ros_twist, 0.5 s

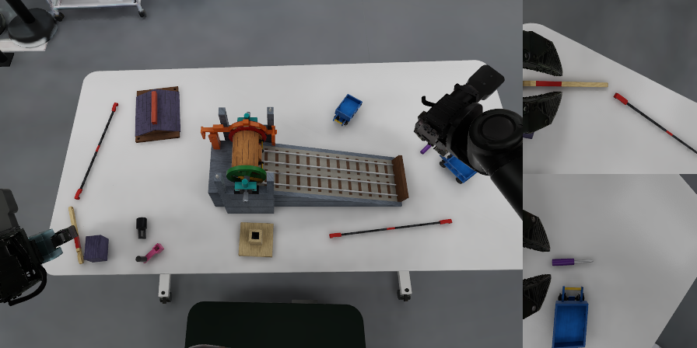R 561 -380 70, 24 -27 -93, -75 -66 0, 28. L 330 479 67, 44 18 -88, 38 -92 0, 21. Camera 146 -4 860, 39 4 -92, 2 -100 -4

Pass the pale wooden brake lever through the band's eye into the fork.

right_twist: {linear: {x: 0.000, y: 0.000, z: 0.001}, angular: {x: 0.00, y: 0.00, z: 0.00}}
right_gripper: {position: 0.028}
left_twist: {linear: {x: 0.027, y: 0.012, z: -0.067}, angular: {x: 0.00, y: 0.00, z: 0.00}}
left_gripper: {position: 0.021}
